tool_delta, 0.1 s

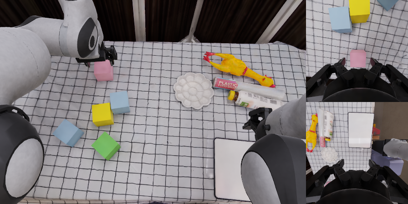R 252 517 93, -1 100 1, -7 1 -100, 85. L -198 715 452, 0 100 -1, -100 0 -9, 85. Camera 831, 2 93 38, 100 -2 0

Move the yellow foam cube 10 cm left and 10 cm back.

L568502500500498498500
